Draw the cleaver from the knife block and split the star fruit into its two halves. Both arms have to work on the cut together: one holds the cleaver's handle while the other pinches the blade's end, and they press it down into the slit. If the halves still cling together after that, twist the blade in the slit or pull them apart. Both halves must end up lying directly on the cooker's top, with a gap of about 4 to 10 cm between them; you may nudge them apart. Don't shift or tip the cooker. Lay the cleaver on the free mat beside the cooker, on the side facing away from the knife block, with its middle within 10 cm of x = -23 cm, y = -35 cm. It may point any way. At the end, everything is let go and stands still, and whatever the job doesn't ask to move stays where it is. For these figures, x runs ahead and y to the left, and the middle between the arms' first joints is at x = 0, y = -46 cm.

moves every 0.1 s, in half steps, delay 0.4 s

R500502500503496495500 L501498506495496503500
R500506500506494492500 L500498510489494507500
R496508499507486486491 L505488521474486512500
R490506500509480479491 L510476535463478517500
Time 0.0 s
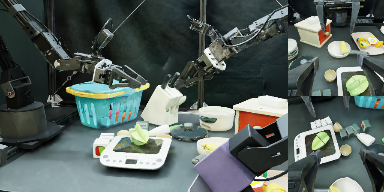C511 R521540476424559525539510592070 L499538482596519481482495402069

R485504499507474480488 L517468545456472521494
R487506499505468478492 L520466551454470521494
R485504497500464484488 L521466555454466523493
R487504497495462489492 L521466555454464523500
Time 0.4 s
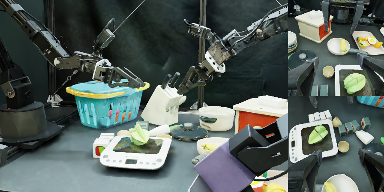C511 R522544476428566522530500595062 L498539485595526485490480403069

R485504497491460496489 L523468552454464523495
R485504496490458500492 L523468554452462524500
R483500496488458509489 L524470558453458526500
R484500494487460515493 L524472558453456528500
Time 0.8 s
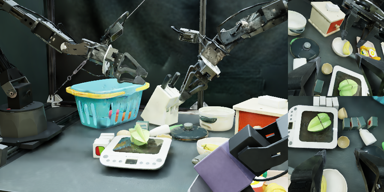C511 R522547476434575511508493599049 L500536492593537494512455411062

R485494496487472515494 L525472560458458529494
R485488499489484513500 L524474558458458529494
R487486497492492510500 L524476558455454527494
R489484497496498507500 L524478556455452527500
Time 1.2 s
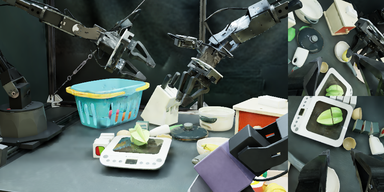C511 R521551475435575486475496597033 L504533502584554503545433441058

R491484498 L523480554458452529495
R493484498 L523482552458452531500
R491484498 L521482553460450530495
R494486499 L520484551462450530500
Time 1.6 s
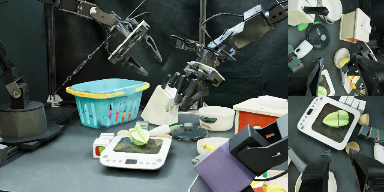C511 R520552475434572478468499595031 L507532511570571507571433477050

R496488499 L518486549464450531495
R498492500 L518488547465450533500
R498492499 L515492544465450535500
R498492499 L512494540467450535500
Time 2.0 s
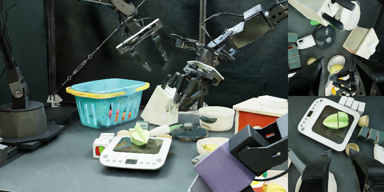C511 R520551475433571478469500595031 L510531518554584505583446513045

R500496500 L509496537472452536494
L506496532474454535494
L504494524482464527500
L503488520488476517500
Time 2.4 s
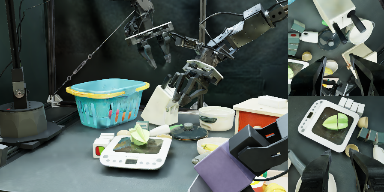C511 R519551475432570478469500595031 L513533526529596497581477554042

L501484512496488507500
L500482508
L499480506
L500482508
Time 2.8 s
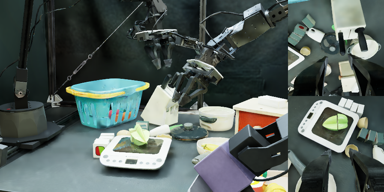C511 R519550475432570478469499595031 L514535529511599489568500573036

L499480506
L501482506
L499484506
L499488504
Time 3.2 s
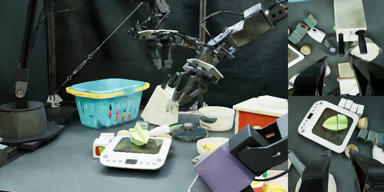C511 R519550475432570478469499595031 L514535530509599488567503574036

L499488502
L500490500
L500492500
L500496500
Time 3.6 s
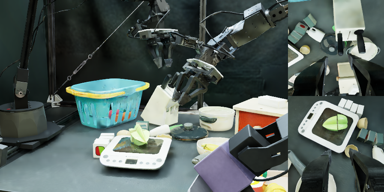C511 R519550475432570478469499595031 L514534530510599489567502574036

hold
hold
hold
hold
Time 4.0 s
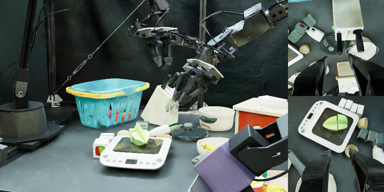C511 R519550475432570478469499595031 L514533530511599489567501575036

L500504502495498497500
L501504504492498492500
L501512506484498485500
L503518505480500478500
L505538503484500483500
L503548497487498489500
